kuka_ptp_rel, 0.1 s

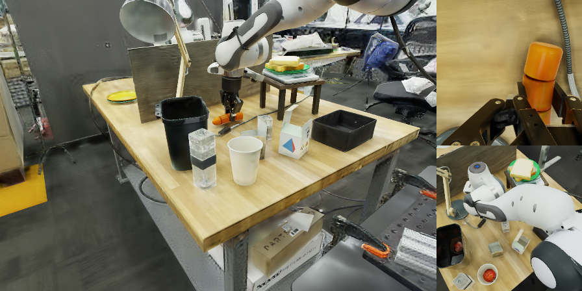R joints -11 67 13 -60 -14 132 -83, 791 -45 30, 10 0 -100, -98 14 -10, 32. Camera 1 554 420, 73 -50 -46, -58 -82 -4

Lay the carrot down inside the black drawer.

PTP_REL {A1 -0.22, A2 -1.66, A3 0.12, A4 -1.34, A5 0.16, A6 -0.30, A7 0.02}
GRIP(0.0)
